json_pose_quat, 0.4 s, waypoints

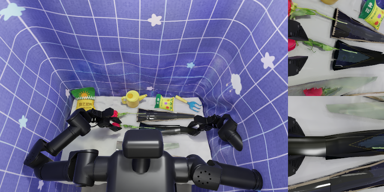R 309 -342 34, 2 45 -89, 100 -5 0, 41. L 323 152 87, 6 -58 -81, -100 -8 -1, 35. Camera -101 -5 1235, 50 -1 -87, 0 -100 1
{"right": {"position": [0.309, -0.342, 0.034], "rotation": [0.159, -0.705, -0.670, -0.168], "gripper": 0.041}, "left": {"position": [0.323, 0.152, 0.087], "rotation": [0.203, 0.698, -0.647, 0.230], "gripper": 0.035}}

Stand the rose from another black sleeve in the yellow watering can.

{"right": {"position": [0.306, -0.345, 0.021], "rotation": [0.166, -0.705, -0.666, -0.178], "gripper": 0.000}, "left": {"position": [0.319, 0.145, 0.078], "rotation": [0.208, 0.688, -0.660, 0.221], "gripper": 0.034}}
